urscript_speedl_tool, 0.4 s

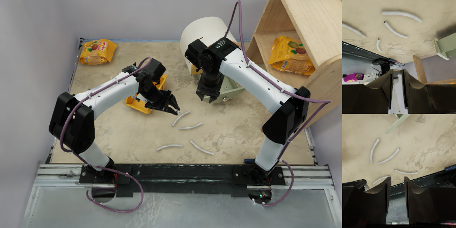R 130 681 419, 13 97 22, 93 -4 -37, 25. L 6 739 396, 45 89 -3, 40 -17 90, 18. Camera 879, -1 89 46, 100 1 0

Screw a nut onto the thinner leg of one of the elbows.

speedl(in_tool([0.130, 0.072, 0.082, 0.57, -0.04, -1.46]), a=5) # right
rq_move(184) # right
speedl(in_tool([0.210, -0.094, 0.068, 0.08, 1.37, 0.09]), a=5) # left
rq_move(255) # left
